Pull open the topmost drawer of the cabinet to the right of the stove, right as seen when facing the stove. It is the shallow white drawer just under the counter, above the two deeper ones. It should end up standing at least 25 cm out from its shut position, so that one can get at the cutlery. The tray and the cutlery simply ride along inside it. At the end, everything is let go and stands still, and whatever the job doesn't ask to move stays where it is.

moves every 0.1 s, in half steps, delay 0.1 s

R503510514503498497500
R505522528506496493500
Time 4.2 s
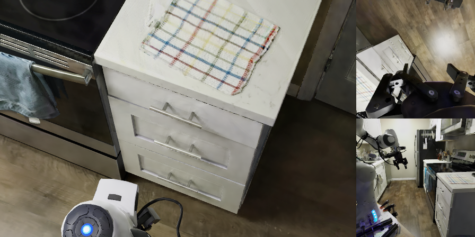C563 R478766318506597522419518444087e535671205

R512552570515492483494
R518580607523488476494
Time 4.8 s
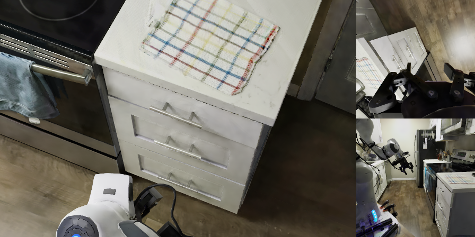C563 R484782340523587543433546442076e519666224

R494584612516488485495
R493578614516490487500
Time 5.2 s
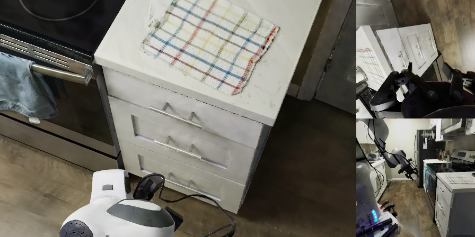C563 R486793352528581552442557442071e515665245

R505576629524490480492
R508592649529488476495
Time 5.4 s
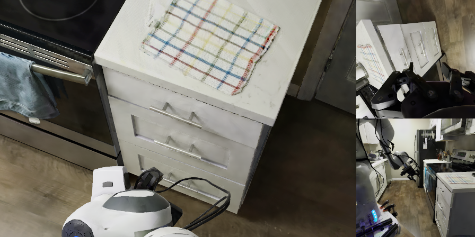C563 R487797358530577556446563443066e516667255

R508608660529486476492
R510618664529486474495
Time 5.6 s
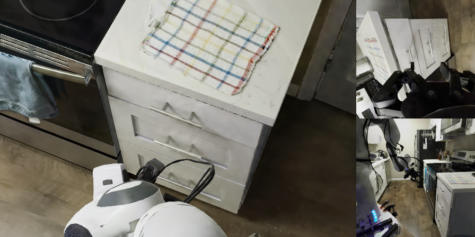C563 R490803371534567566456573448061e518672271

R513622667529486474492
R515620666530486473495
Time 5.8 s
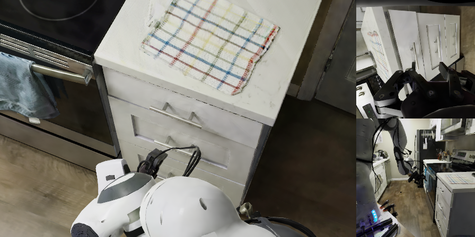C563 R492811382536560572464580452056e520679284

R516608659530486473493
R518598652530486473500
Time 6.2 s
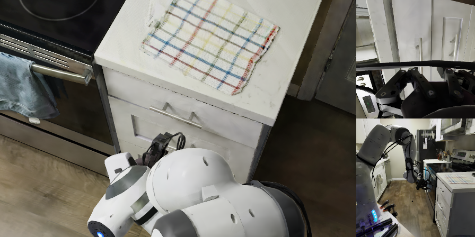C563 R496826402537544582479590461048e519697303

R511538588518492486500
R504520567515494490500
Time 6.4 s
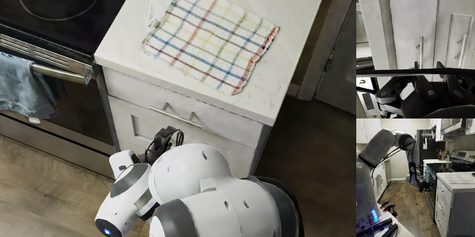C563 R498830408537540584484592464047e518704307

R500506543510496494500
R496496529509498495500
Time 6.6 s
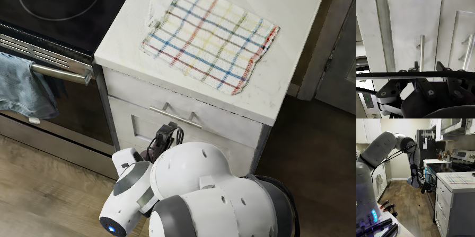C563 R499832411537537585485593466047e518707309

R495492519507500497500
R495490515506500498500
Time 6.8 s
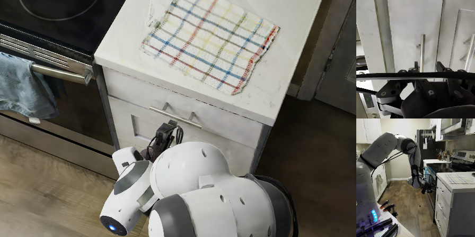C563 R498832412537537586485593466047e518708309

R496492512
R500494511
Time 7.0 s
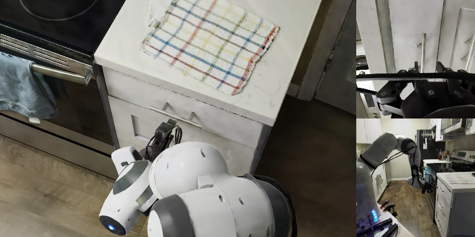C563 R498832413536536586486593467047e517708309

R501496508
R500498506
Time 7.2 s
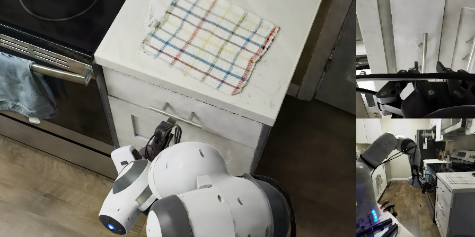C563 R498831413537535586486594468047e517708309

hold
hold
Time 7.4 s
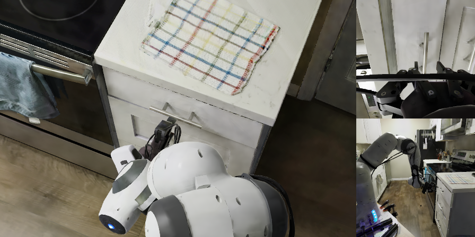C563 R498831414537534586487594468047e517708309

hold
hold
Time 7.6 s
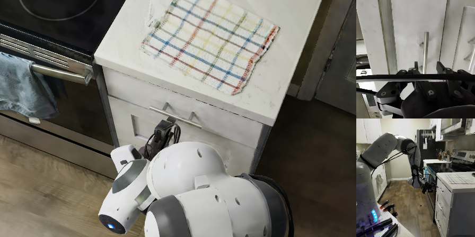C563 R498831414537534586487594468047e517708309

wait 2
R505504513
R511508528
R518516547
R522526562497496499500
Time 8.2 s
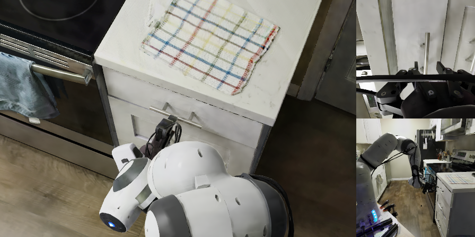C563 R499831416538533586486594470047e517710310

R517528556
R512528547496496500500
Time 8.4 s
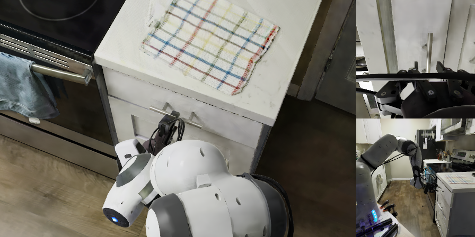C563 R501832419538533587486594470047e517711311

R505522530496496500460
R499516520494496500460
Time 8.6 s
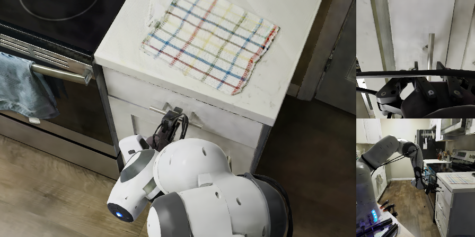C563 R502834423537532587486595471044e517714312

R498512511493496498460
R499508509493496498466
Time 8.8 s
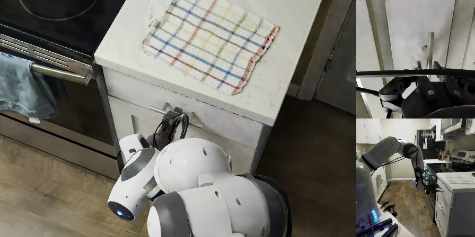C563 R502834424537532587486595471029e517715313

R500506506493496498475
R500502506495496498485
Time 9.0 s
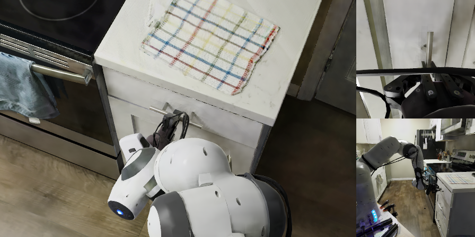C563 R502835424537533587486594470014e517715313

R497500499495498498487
R494500490495498498487
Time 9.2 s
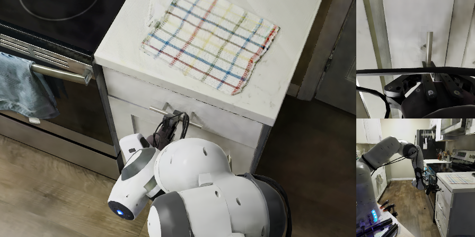C563 R502835424537533587486594470013e517716313

R484500463495498498487
R472500440
R456500397
R438500357
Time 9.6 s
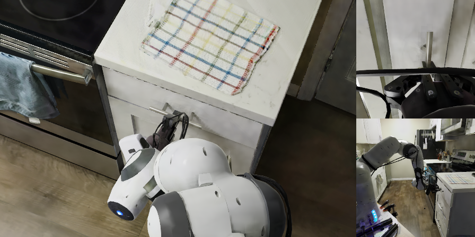C563 R502835423537533587486595470013e517715313

R426500325494498500490
R419500306494496502490
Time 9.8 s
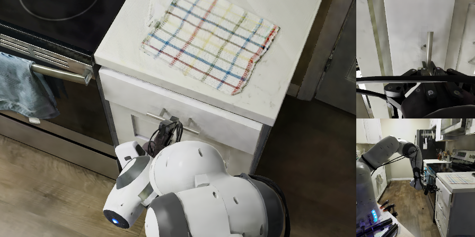C563 R499835417538532587487595471013e516713312

R416500301493496503490
R417498303493496503490
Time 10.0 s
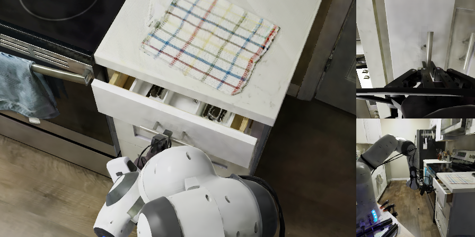C563 R493835403538531587488595471013e512709309

R419498308493496503490
R421498314494496502490
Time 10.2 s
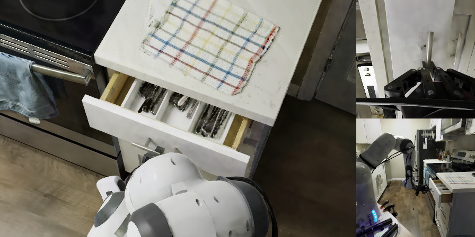C563 R490835394538532587488595471013e509707307

R427498327495496504490
R431498338495496504490
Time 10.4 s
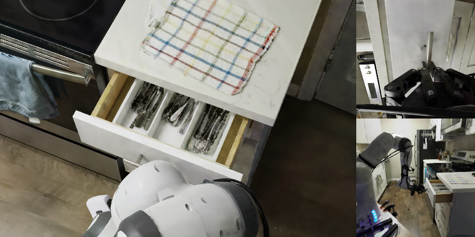C563 R484835380539532587488595471013e504705304

R440496362495496504490
R450496382495496504490
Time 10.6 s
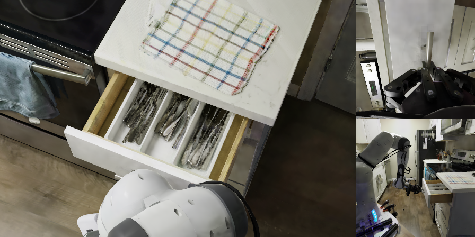C563 R480835372538532587488595470013e501704303

R462496414495496504490
R473496435495496504490
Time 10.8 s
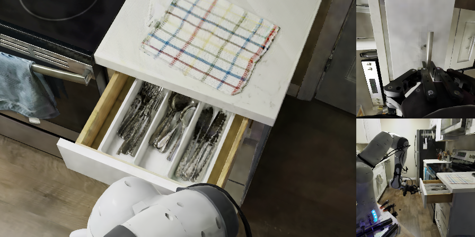C563 R477835365538532587488595470013e499703301

R482496460
R487496473
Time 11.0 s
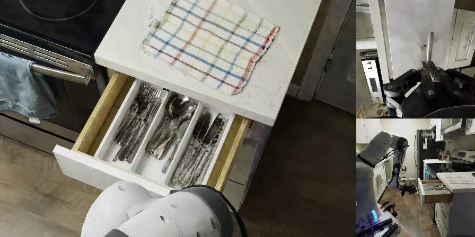C563 R476835361537533587488595470013e497703301

R490496480
R490496480
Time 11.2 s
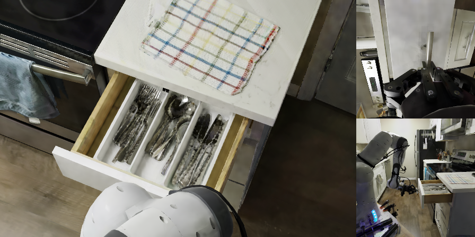C563 R476835361537533587488594470013e497703300

R490496480
R490496480
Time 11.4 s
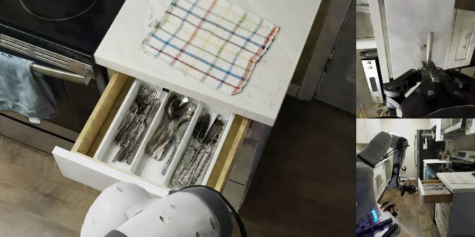C563 R475835360537533587488594470013e497702300

R493496481
R495496487
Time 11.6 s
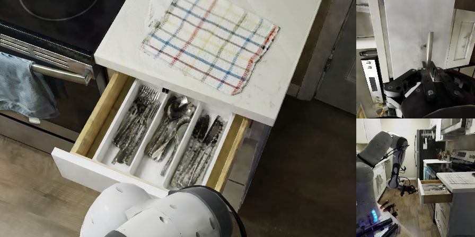C563 R475835359537534587487594469013e497702300

R498496494
R501496502
